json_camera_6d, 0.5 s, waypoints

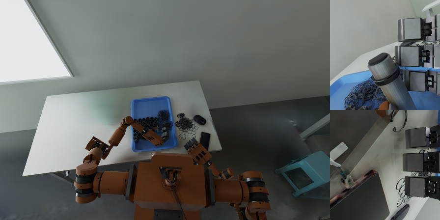R 215 348 1446, 3 23 97, -15 96 -22, 41, tips -132 -54 131, -142 -101 129, -118 -128 128, -95 -153 115. L -49 162 1502, 24 -74 63, 96 6 -28, 25, tips -135 63 126, -131 103 123, -96 118 121, -72 142 109. Camera 1399, 0 -56 -83
{"right": {"position": [0.215, 0.348, 1.446], "rotation": [0.988, 0.138, -0.067, -0.150, 0.964, -0.221], "gripper": 0.041, "thumb": [-0.132, -0.054, 0.131], "index": [-0.142, -0.101, 0.129], "middle": [-0.118, -0.128, 0.128], "ring": [-0.095, -0.153, 0.115]}, "left": {"position": [-0.049, 0.162, 1.502], "rotation": [-0.169, -0.673, -0.720, 0.957, 0.064, -0.284], "gripper": 0.025, "thumb": [-0.135, 0.063, 0.126], "index": [-0.131, 0.103, 0.123], "middle": [-0.096, 0.118, 0.121], "ring": [-0.072, 0.142, 0.109]}}

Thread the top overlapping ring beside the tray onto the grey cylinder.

{"right": {"position": [0.211, 0.349, 1.446], "rotation": [0.988, 0.138, -0.069, -0.149, 0.971, -0.189], "gripper": 0.039, "thumb": [-0.132, -0.053, 0.131], "index": [-0.140, -0.100, 0.129], "middle": [-0.116, -0.127, 0.128], "ring": [-0.093, -0.152, 0.115]}, "left": {"position": [-0.049, 0.162, 1.502], "rotation": [-0.169, -0.673, -0.720, 0.957, 0.064, -0.283], "gripper": 0.024, "thumb": [-0.134, 0.062, 0.126], "index": [-0.131, 0.103, 0.124], "middle": [-0.096, 0.118, 0.121], "ring": [-0.072, 0.142, 0.109]}}
